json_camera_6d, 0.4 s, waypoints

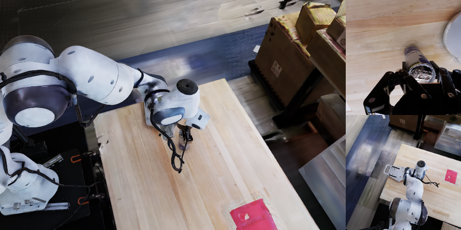R 49 90 1051, 0 52 85, -25 -83 50, 54. Camera 1048, 0 -53 -85
{"arm": {"position": [0.049, 0.090, 1.051], "rotation": [-0.968, 0.215, -0.129, -0.251, -0.826, 0.505], "gripper": 0.054}}

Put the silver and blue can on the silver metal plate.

{"arm": {"position": [0.024, 0.021, 1.024], "rotation": [-0.968, 0.212, -0.131, -0.249, -0.826, 0.505], "gripper": 0.014}}
